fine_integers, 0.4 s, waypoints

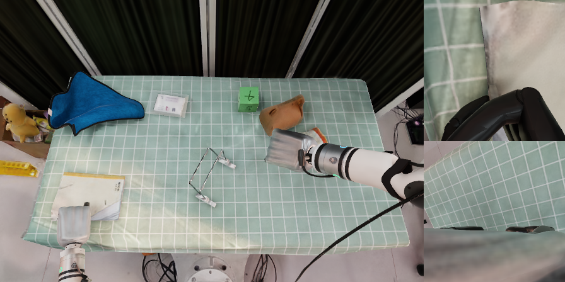R 402 -188 240, -10 -33 -94, 29 89 -34, 27, tips -16 98 119, -30 121 140, -35 81 90, -47 85 70, -64 83 60. L 276 404 7, 19 0 -98, 98 -4 19, 8, tips 28 98 111, 52 109 131, 46 80 79, 61 79 68, 78 78 56. Camera 210 7 847, 38 0 -93, 3 -100 1
40208,-18834,24004,-4779,-30088,5292,2712,-1569,9777,11939,-3044,12092,14038,-3451,8103,9014,-4719,8541,6956,-6393,8252,5987,27560,40420,743,21645,20828,2024,817,2833,9789,11062,5194,10925,13054,4597,8007,7920,6091,7911,6785,7798,7830,5620

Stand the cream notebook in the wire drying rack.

40215,-18827,24024,-4793,-30088,5289,3458,-1541,9824,11856,-3044,12090,14037,-3451,8103,9014,-4719,8541,6956,-6393,8252,5987,27566,40351,579,21672,20878,1908,1333,2835,9787,11066,5195,10927,13056,4597,8007,7920,6090,7911,6783,7798,7829,5620
